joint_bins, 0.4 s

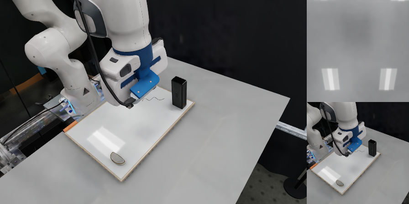R joints 9 -16 -14 -140 -4 124 46, 443 -37 212, 0 1 -100, -5 -100 -1, 79. Camera 761 -332 582, -50 53 -68, 78 61 -10

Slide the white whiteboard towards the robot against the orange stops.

125 129 131 128 129 128 127 254
